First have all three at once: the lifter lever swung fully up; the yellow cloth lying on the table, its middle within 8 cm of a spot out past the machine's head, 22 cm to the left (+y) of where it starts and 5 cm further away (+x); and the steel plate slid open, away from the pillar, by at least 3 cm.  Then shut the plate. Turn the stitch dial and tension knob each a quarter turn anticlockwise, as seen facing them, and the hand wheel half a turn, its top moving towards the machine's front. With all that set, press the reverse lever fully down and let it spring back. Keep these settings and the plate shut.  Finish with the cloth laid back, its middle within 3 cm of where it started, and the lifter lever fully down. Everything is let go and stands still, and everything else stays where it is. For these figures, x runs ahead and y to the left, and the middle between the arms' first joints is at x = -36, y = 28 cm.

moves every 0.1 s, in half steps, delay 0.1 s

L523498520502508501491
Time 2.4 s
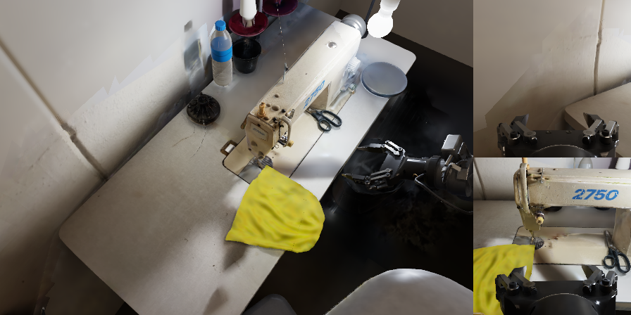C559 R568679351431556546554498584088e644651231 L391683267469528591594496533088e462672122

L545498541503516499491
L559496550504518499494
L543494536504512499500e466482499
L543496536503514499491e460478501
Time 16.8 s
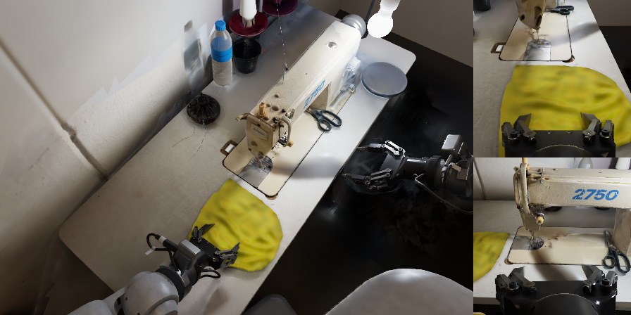C559 R568679351431556546554498584088e644651231 L492712317544565562582499443080e393633216

L438512472
L448512478
L454514480
L451514477
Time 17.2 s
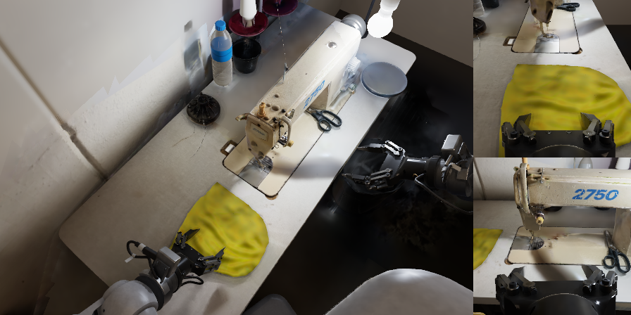C559 R568679351431556546554498584088e644651231 L483712313544565562582499443080e391630206

L446514477
L465514486
L470514490
L469512487
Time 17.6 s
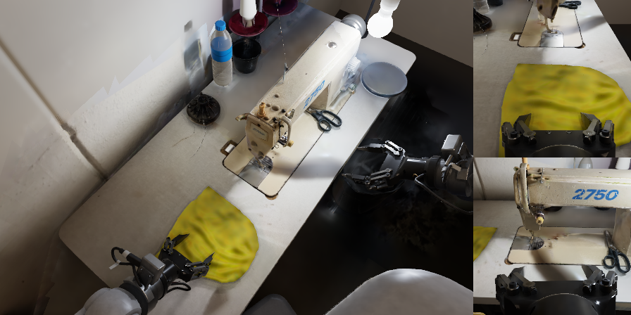C559 R568679351431556546554498584088e644651231 L477712310544565561582499442080e390629199

L466512488
L472514490
L474514491
L474512491
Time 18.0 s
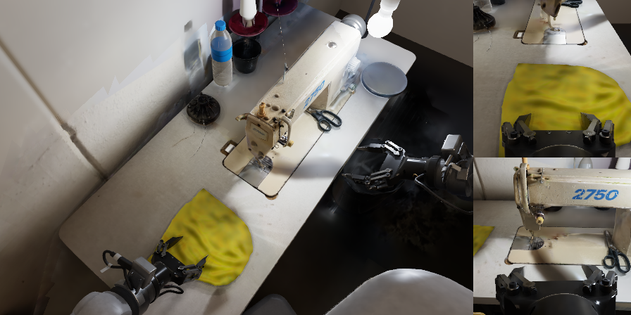C559 R568679351431556546554498584088e644651231 L472712308544565561582499442080e390628194

L474512491
L475512492
L481512493
L485514495
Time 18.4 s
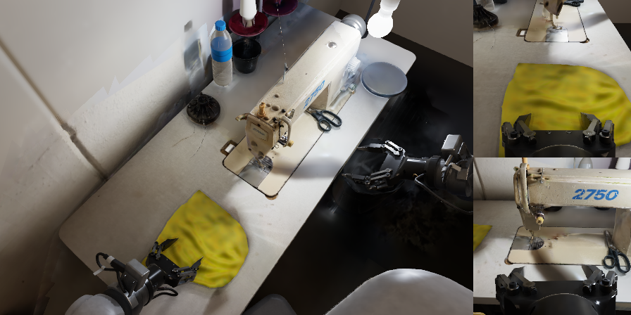C559 R568679351431556546554498584088e644651231 L470712307544566561582499443080e390628192

L489512496
L489512496
L489512496
L491512497
L491512497
L491512497
L491512497
L496484501
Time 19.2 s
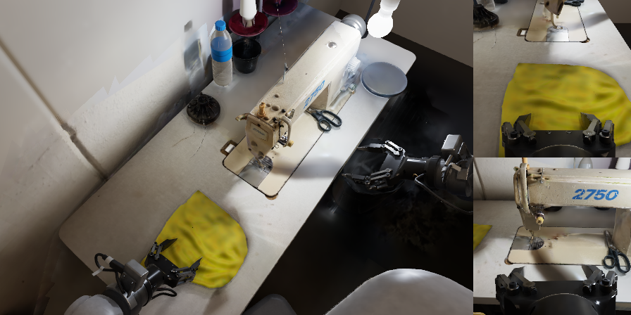C559 R568679351431556546554498584088e644651231 L470712307544565561582499443080e390627191

L499456502
L522456529502500501491
L541472554504502499491
L546488556502502501494
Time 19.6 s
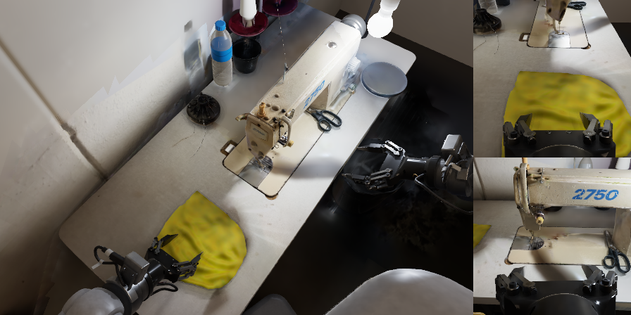C559 R568679351431556546554498584088e644651231 L473706312544567561582498443072e391626197

L542494557502502501489
L546496558500502500490
L543498559500500500494
L527496539
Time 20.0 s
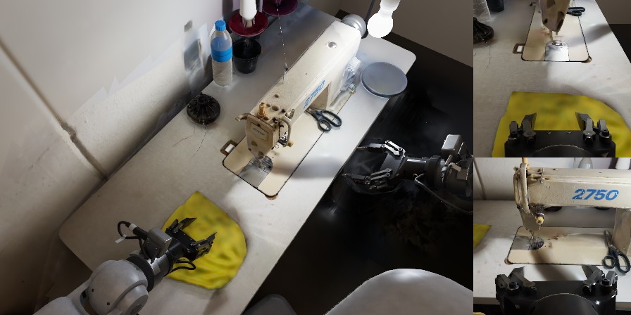C559 R568679351431556546554498584088e644651231 L481706321544567560582498442063e392626211

L527498539502502501490
L536498550500502500490
L547496561500502500494
L524496540
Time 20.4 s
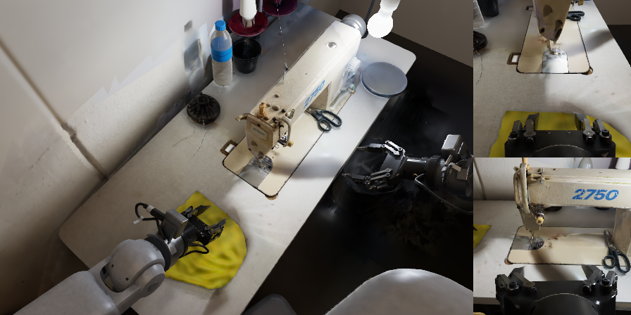C559 R568679351431556546554498584088e644651231 L489706332545567559581498441053e395628225

L527498539502500501490
L536500550500500500490e527488562
L549496559501502498493e536488574
L522496541
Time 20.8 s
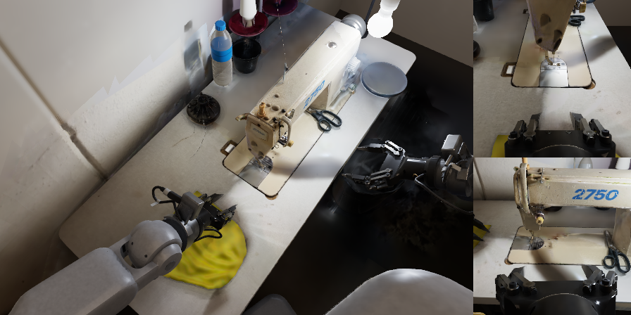C559 R568679351431556546554498584088e644651231 L497706340546567559580498440044e400628236

L522498539502500501490
L535496552502500501491
L549496561500502500494
L527496539e529488539
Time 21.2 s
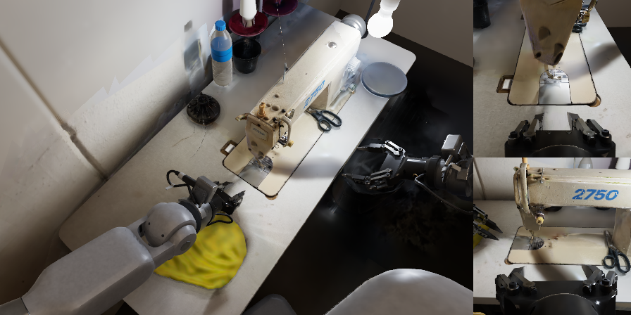C559 R568679351431556546554498584088e644651231 L502706348546567559580499440035e405627245

L527498539501500498490
L531500546502500501491
L537498547502500501494
L529498539
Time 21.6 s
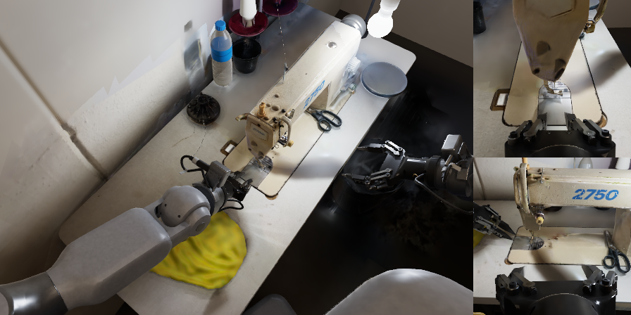C559 R568679351431556546554498584088e644651231 L508706356546567559579499439027e411627253

L516510527
L508518513
L506520508
L504518506
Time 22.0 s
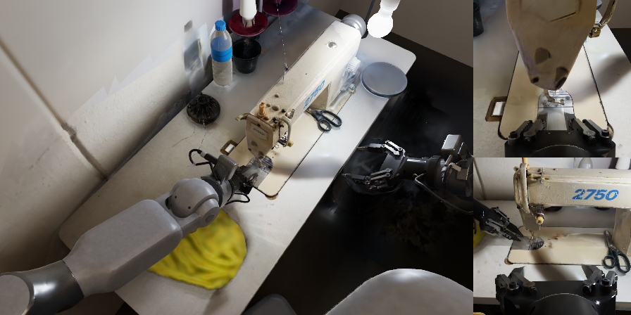C559 R568679351431556546554498584088e644651231 L511709361545567559580499440026e415629257

L505514504
L503508503
L504508501
L504510501
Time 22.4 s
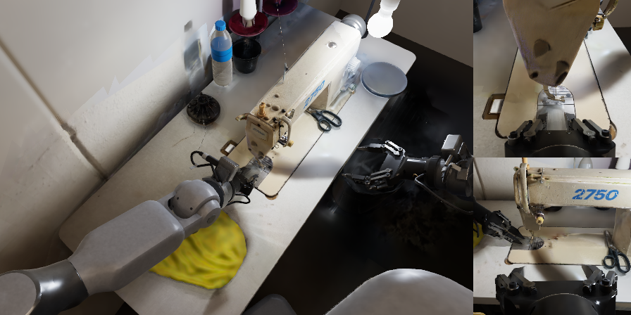C559 R568679351431556546554498584088e644651231 L512711361545567559580499440026e416631258

L504514501
L502510501
L501510498
L501510496
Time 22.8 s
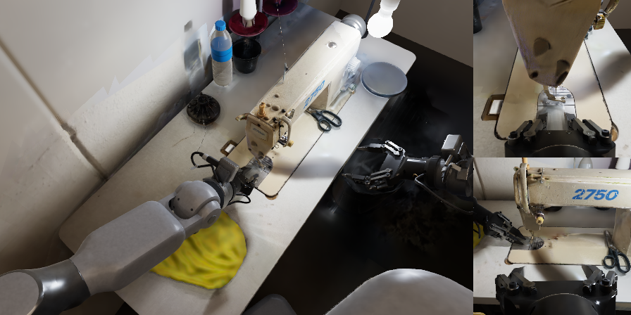C559 R568679351431556546554498584088e644651231 L512712362546566560580499440026e416631258

L501510496
L501510496
L501510496
L499510496
L499510496
L499510496
L496514492
L494518487
L486518478
L481518470
L479518468
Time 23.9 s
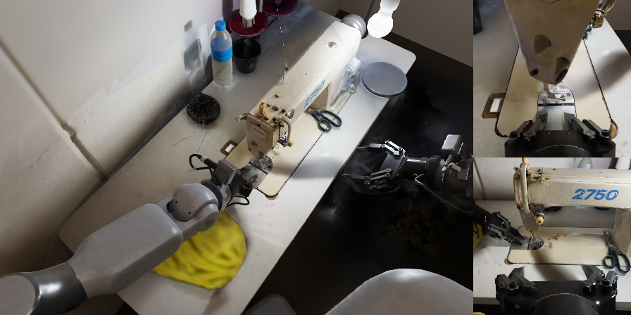C559 R568679351431556546554498584088e644651231 L511712360546565560580499440026e414632256

L478518467
L479518469
L482518473
L485518476
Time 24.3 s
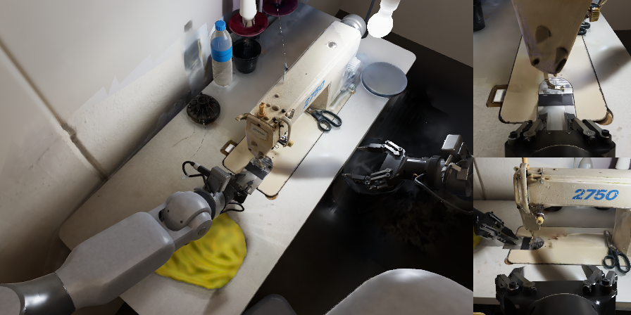C559 R568679351431556546554498584088e644651231 L508712356546565560580499440026e411631253

L489518482
L489518482
L486518478
L484518478
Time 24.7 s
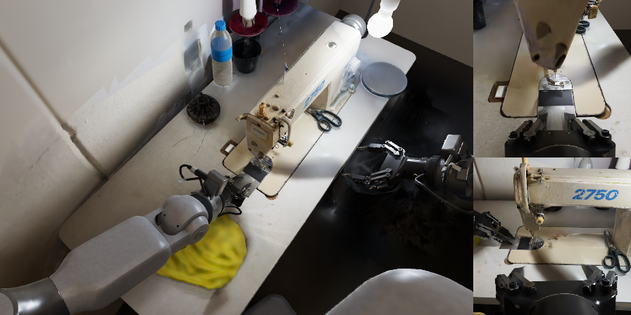C559 R568679351431556546554498584088e644651231 L506712354546565560580499440026e410631251

L486518478
L491518484
L494518487
L493518489
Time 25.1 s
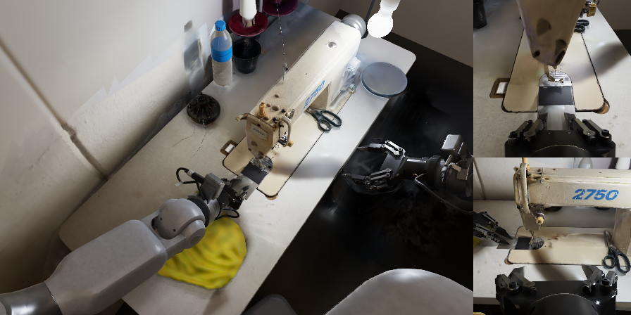C559 R568679351431556546554498584088e644651231 L505712353546565560580499440026e409630250

L493518489
L495518490
L495518490
L495518490
L495518490
R494500500494504513495 L498514495
R485502499485510525495 L503510499
R487504502481512530491e502488494 L507510504
R485502501483512530494e506474494 L509510510
R489510501480512527491 L509510510
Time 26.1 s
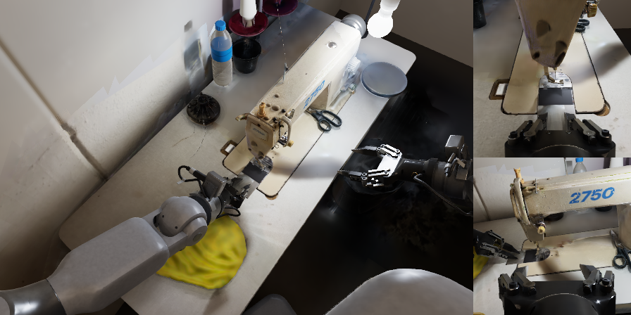C559 R564678351425548545558516580081e643651230 L506712354546565560580499440026e410630251

R487508500482510528494 L509510510
R487504502484512528491e502486494 L509510510
R487504502482512528493e506472494 L511510510
R486512497480510527490 L511510510
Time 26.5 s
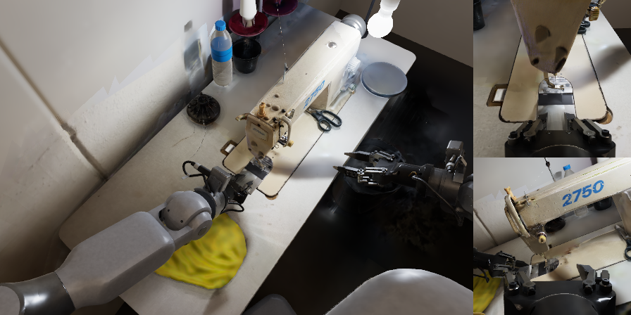C559 R561678351419537546558538571071e643650228 L508712357546566560580499440026e412631254

R485508499482512528493 L511510510
R485504501481512530491e505480498 L511510510
R483502500481510530494e511464504 L511510510
R486512497481510525491 L511510510
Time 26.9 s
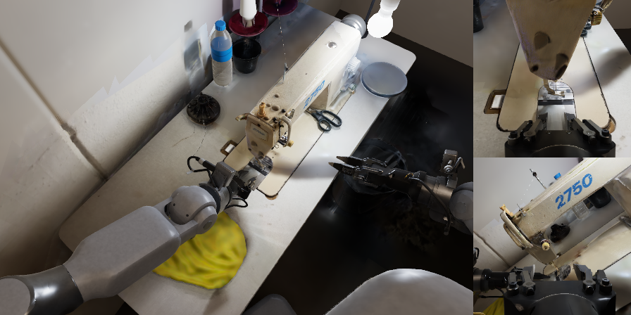C559 R557678351416524549552562559059e644648228 L511712360546566560580499440026e415631257

R485508499482512528493 L511510510
R481502500483512530491e503492503 L511510510
R478502501483510530494e506486508 L509510510
R477510500480508527491 L507512504
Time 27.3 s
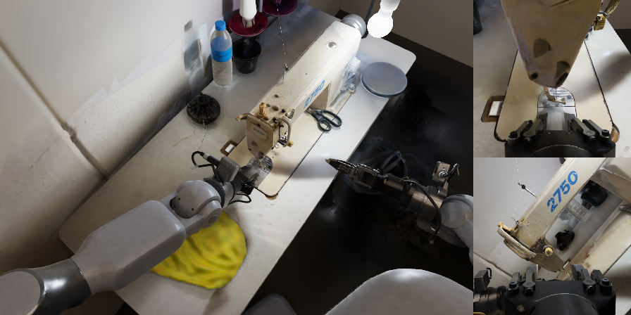C559 R554679352417513554543577547051e644648227 L513712363546566560580500440026e417631259

R475506504482510528493 L503510499
R473500505487510525490 L501510496
R475500506488508521493 L500512494
R474500508489506519500e500512513 L500510494
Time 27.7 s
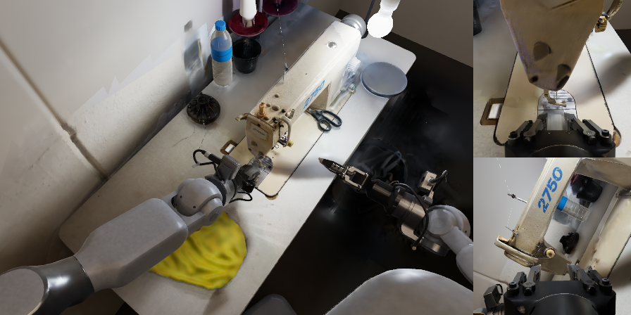C559 R549680353419504559528590533039e643650229 L513712363546566560580499440026e417632260

R484500505494504511500e502504511 L500510494
R486500504 L500510494
R486498510499500502500 L502510494
R482498511 L502510494
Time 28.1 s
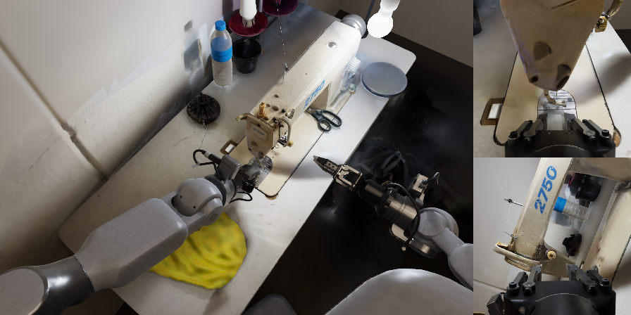C559 R547680355420502561525592530038e643652230 L513712363546566560580499440026e417632260

R486498510 L500510494
R489498509499500502500 L500510494
R489500507 L500510494
R489500507 L500510494
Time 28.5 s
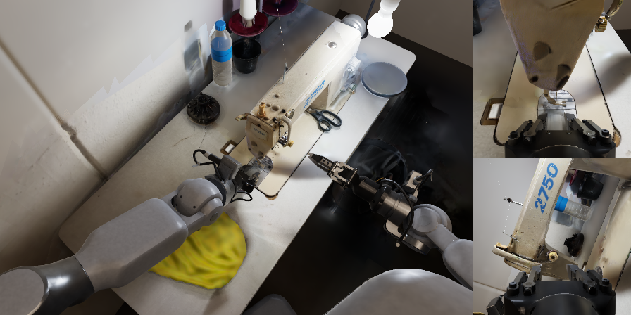C559 R544680357420501560524592530038e644654233 L513712363546566560580499440026e417632260

R491500508499502502500 L502510494
R491500508 L502510494
R490500505 L500510494
R490498505 L500510494
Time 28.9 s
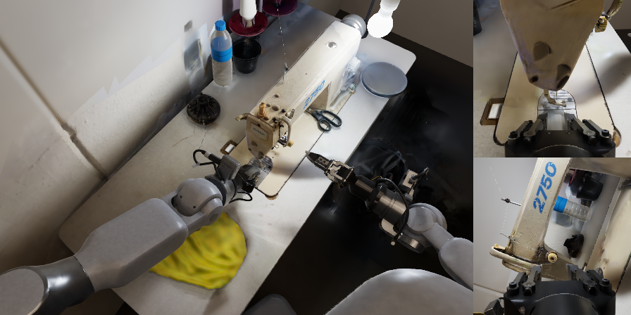C559 R542680358421501561524593529038e644655235 L513712363546566560580499440026e417632260

R490498505 L500510494
R490498505499500502500 L500510494
R490498505 L500510494
R492498506 L502510494
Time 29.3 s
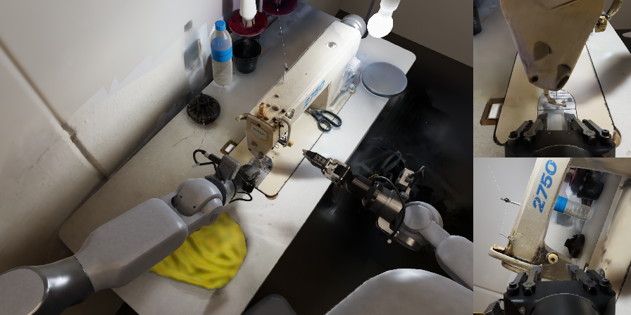C559 R540680359421501561523593529038e644656237 L513712363546566560580499440026e417632260

R492498506 L502510494
R492500506499500502500 L500510494
R494500504 L500510494
R499500504 L500510494
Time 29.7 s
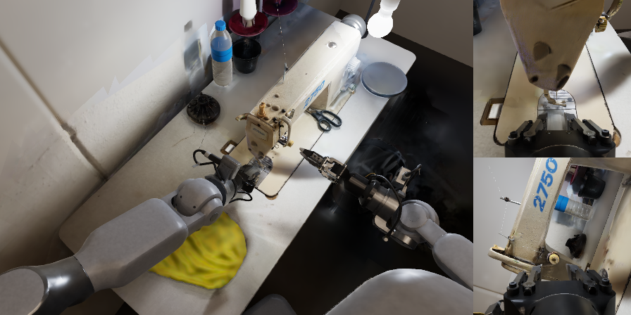C559 R539679360421500561522593529038e644657238 L513712363546566560580499440026e417632260

L500510494
L500510494
L502510494
L502510494
L500510494
L500510494
L500510494
R492502506 L501504496
R485502512 L501500498
R483500513 L501496498
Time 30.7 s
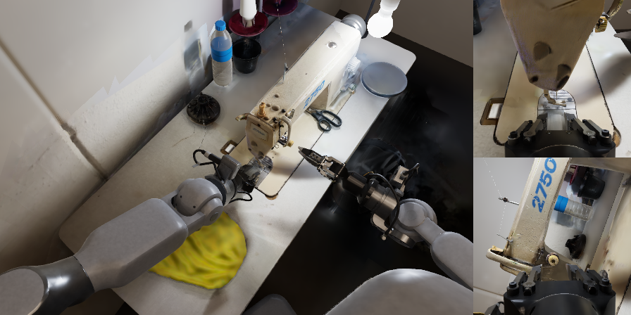C559 R537680361421500561522593529038e644657240 L513712363546566560580499440026e417631260

R488500511 L500492500
R491500508 L500486500
R494500506 L501482498
R494500504 L499480497
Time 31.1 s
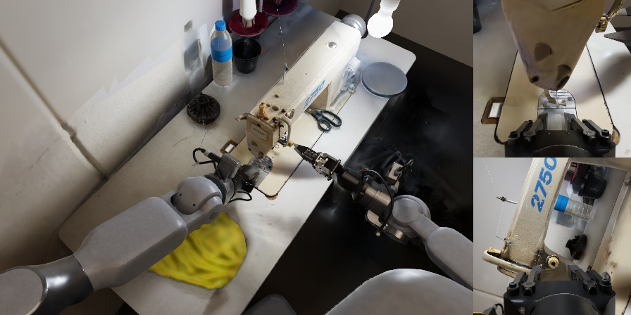C559 R535680363421500561522593529038e644659243 L513711363545567559580499440026e417631260

R494500504 L498482499
R494500504 L500482500
R495500502 L502486501
L501488498
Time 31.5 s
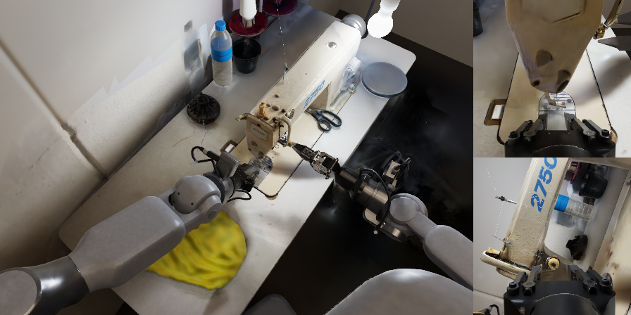C559 R534680364421500561522593529038e644659245 L512709362546567559580499440026e416629259

R497500501 L499488497
R497500503 L499486497
R497500503 L499486497
R497500503 L497486497
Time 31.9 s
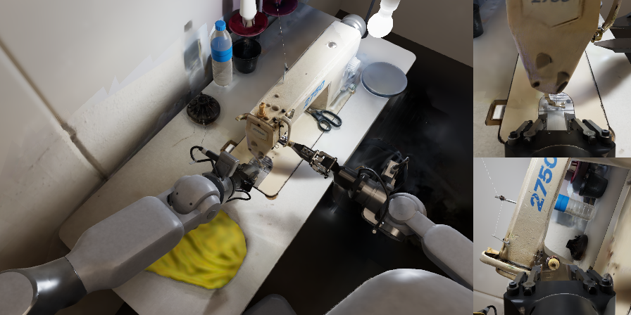C559 R534680365421500561522593529038e644659246 L512707362546567559580499440026e416628258

R497500503 L497486497e499478497
R495500502 L498486499e499476497
R495500502 L498486499
L499488496
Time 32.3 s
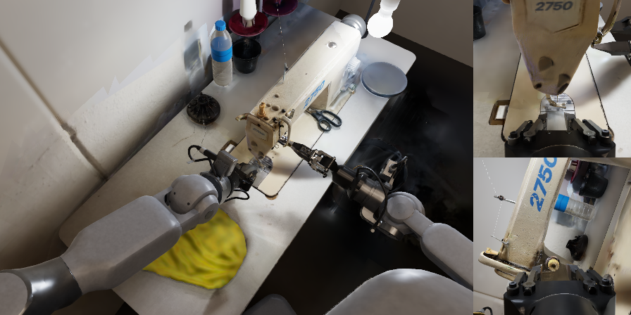C559 R533680365421500561522593529038e644660247 L511705361545567559580499440026e415626258

R497500501 L499490496
R499500502500500500471 L501492498
R500500500500500500471 L502494501
R500500500500500500481 L501494503
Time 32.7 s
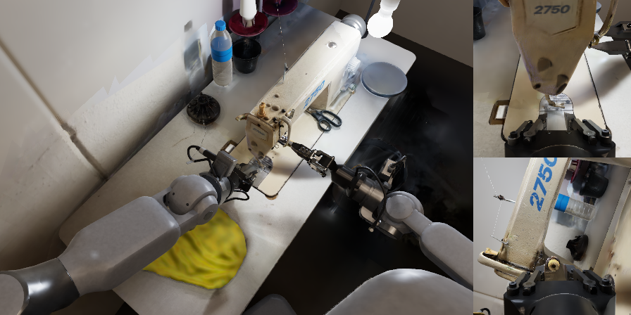C559 R532680365421500561522593529018e644660247 L511705360546567559580499440026e415625257

R500500500498500499491 L501494503
R500500500498500499491 L502496501
R500500500500500500491
hold
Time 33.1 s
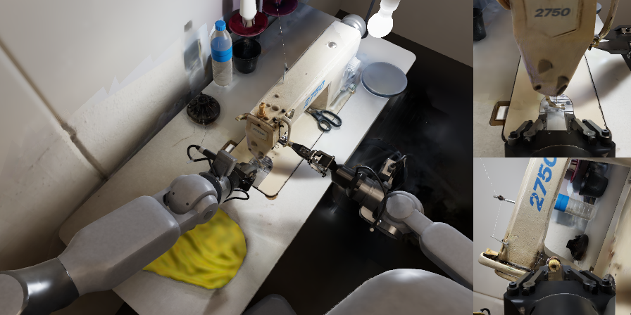C559 R532680365421500561522593528019e644660247 L511704361546567559580499440026e415625257

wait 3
R500500500514500490490
R502500501526500479490
R502500501529500476490
R500500500529500476490
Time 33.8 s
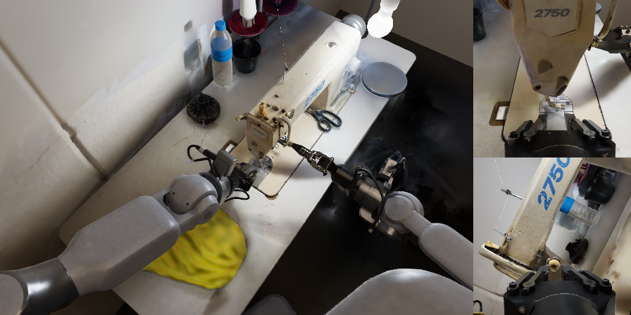C559 R532680366421500561531586540019e644659248 L511704361546567559580499440026e415625257

R500500500529500478490
R500500500529500478490
R500500500529500476490
R500500500529500476490
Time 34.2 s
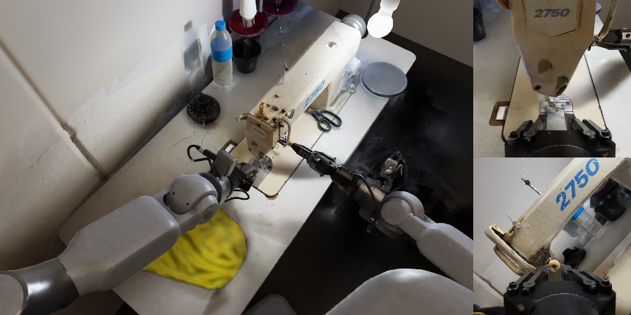C559 R533680366421500561545569557019e644658248 L511704361546567559580499440026e415625257

R500500500529500478490
R500500500529500478490
R500498500529500476490
R500498500529500476490
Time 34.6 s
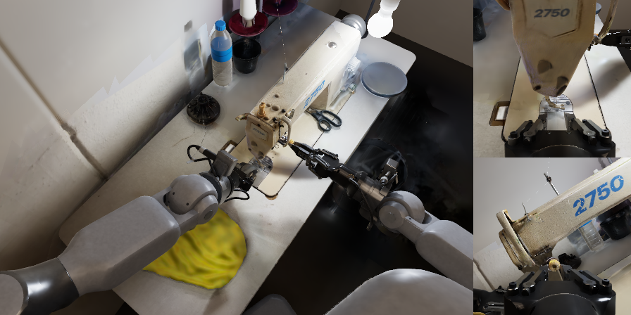C559 R533680366421500562555545570019e645657249 L511704361546567559580499440026e415625257

R500500500529500476490
R500500500529500478490
R499498497529498478490
R499498497529498476490
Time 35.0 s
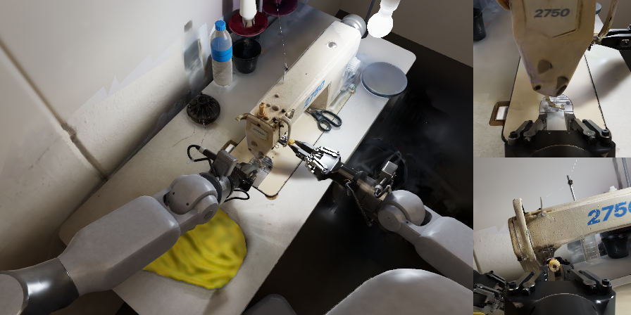C559 R533680366421500562561518577019e646655250 L511704361546567559580499440026e415625257

R500500500529500476490
R499500497529500476490e499504497
R499498497529500478490e498506495
R499498497529500478490
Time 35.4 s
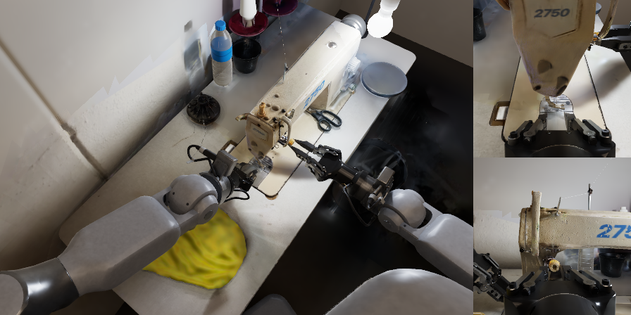C559 R533679366421500562561489578019e646655251 L511704361546567559580499440026e415625257

R499500497529500478490
R499500497529500478490
R499500497515498486490
hold
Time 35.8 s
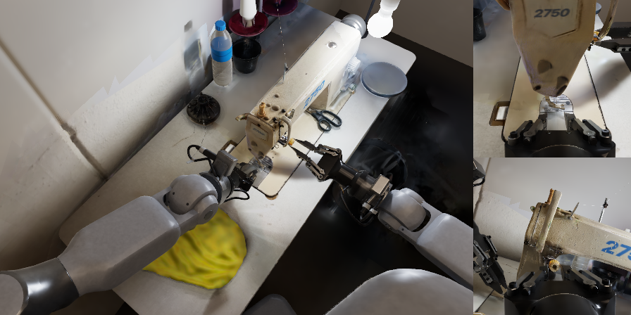C559 R533679367421500562558464573019e646655250 L511704361546567559580499440026e415625257

hold
hold
hold
R500500500500500500516
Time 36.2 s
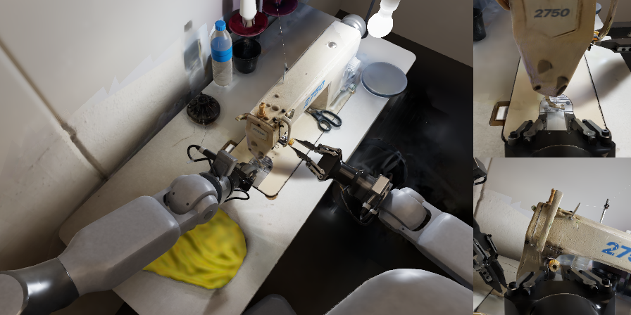C559 R533679367421500561557463573019e646655250 L511704361546567559580499440026e415625257

R502500501500500500516
R511500493500500500515
R521500488500500500506
R526502486
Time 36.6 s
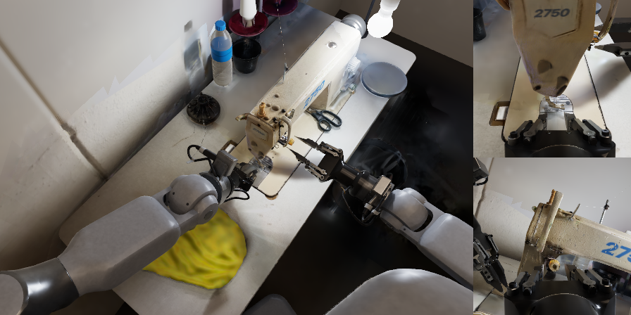C559 R534679366421500561557463574034e646655249 L511704361546567559580499440026e415625257

R518500491
R518502496
R525500496497502501500
R532504498497502503500
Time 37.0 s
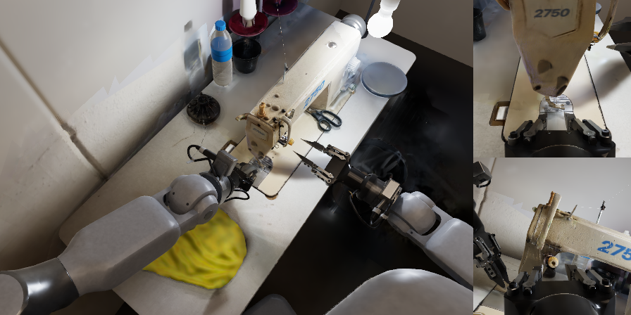C559 R538679363421500561557464574035e646653245 L511704361546567559580499440026e415625257

R532504498
R534506499497502501500
R534504499495502502500
R532504498
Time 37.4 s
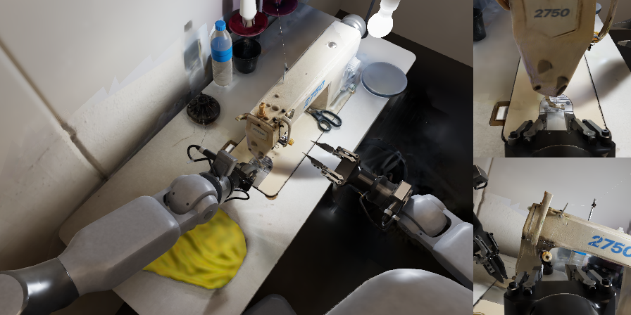C559 R545679362421500561558467575035e646652241 L511704361546567559580499440026e415625257

R525504500
R521502512495502502505
R521500520491502508505e499510504
R521504524491502508500e497512508
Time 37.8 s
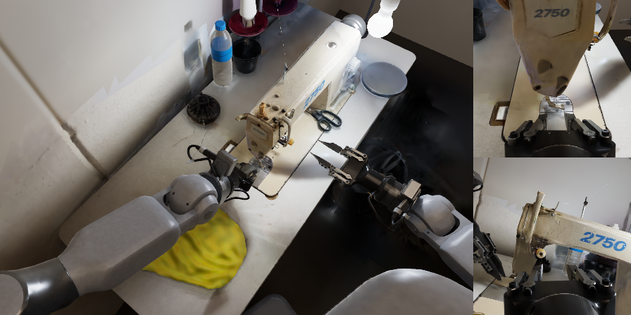C559 R549680363421500561559470575038e646651240 L511704361546567559580499440026e415625257

R523502527491502508500
R521502526491502508500
R523500527492502506500
R519502519492502504500
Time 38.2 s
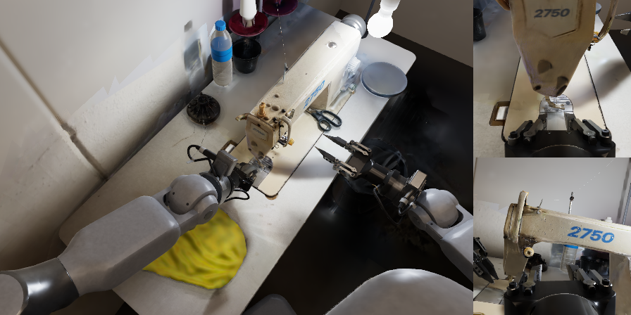C559 R553680368421499562561479577039e646652242 L511704361546567559580499440026e415625257

R518500521494502506500
R517502523491500508500
R521504526491500508500
R521502526491502508500
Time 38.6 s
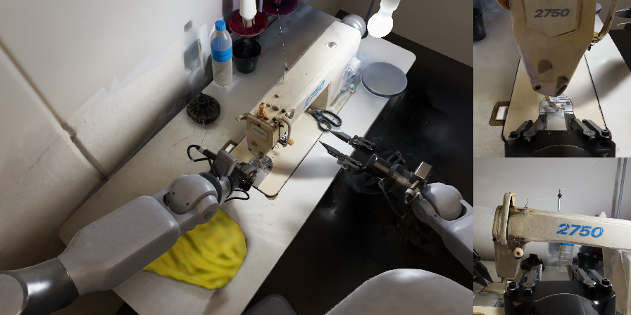C559 R556680372422499562561487578039e646652245 L511704361546567559580499440026e415625257

R521502526492502506500
R519502525492502506500
R518500521494502506500
R516500520494502506507
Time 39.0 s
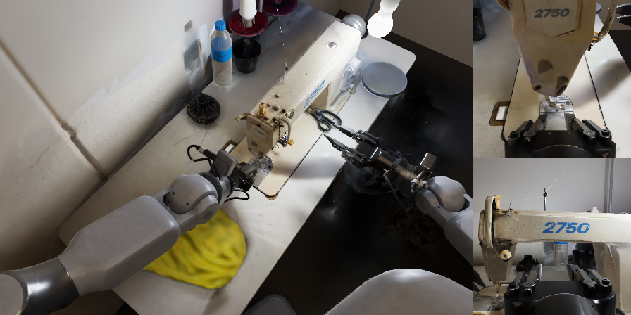C559 R559680376422499563563495578039e646652248 L511704361546567559580499440026e415625257

R519502524492502506507
R519502525489500507505
R521502526491500508500
R523500527491502508500
